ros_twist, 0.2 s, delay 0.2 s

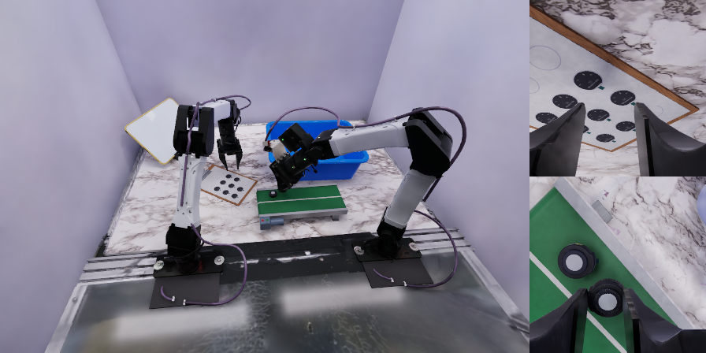R 229 -2 91, 36 48 -80, 78 -63 -2, 29. L 396 179 49, 2 -2 -100, 15 -99 2, 39. Camera -386 112 710, 73 -6 -68, -8 -100 0

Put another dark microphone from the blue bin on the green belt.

right_twist: {linear: {x: -0.005, y: 0.000, z: 0.002}, angular: {x: 0.01, y: -0.01, z: 0.00}}
right_gripper: {position: 0.015}
left_twist: {linear: {x: 0.000, y: -0.003, z: 0.003}, angular: {x: 0.00, y: 0.01, z: 0.00}}
left_gripper: {position: 0.040}
